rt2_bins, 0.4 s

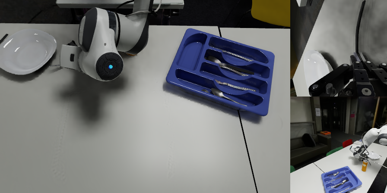R 460 -161 20, -60 -52 -61, 40 48 -78, 3. Camera 927 94 596, -45 1 -89, 0 100 1

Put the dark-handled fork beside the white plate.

0 128 128 128 128 128 128 255
